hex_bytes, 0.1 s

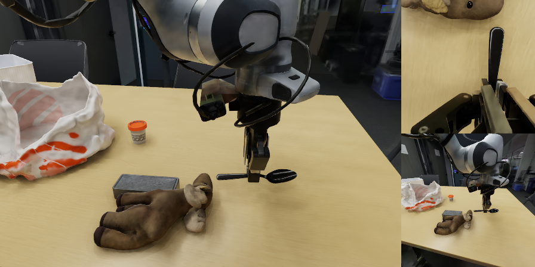R 98 306 431, 0 100 -1, 5 1 100, 15. Camera 352, -1 45 89, 100 2 0

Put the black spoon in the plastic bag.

8FC88F7758018036ECFF3
